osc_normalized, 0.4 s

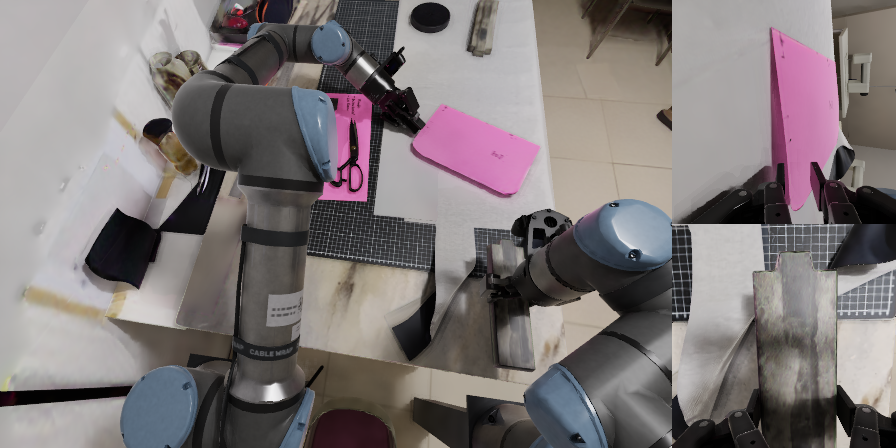R 249 -250 94, -1 0 -100, 0 -100 0, 65. L 685 -75 35, -43 -77 -47, -22 -41 89, 26. Camera 77 6 742, 40 11 -91, 14 -99 -6

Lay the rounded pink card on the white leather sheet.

[0.000, 0.000, 0.000, 0.000, 0.000, 0.000, 0.42, 0.019, 0.169, 0.284, 0.000, 0.000, 0.000, 0.30]
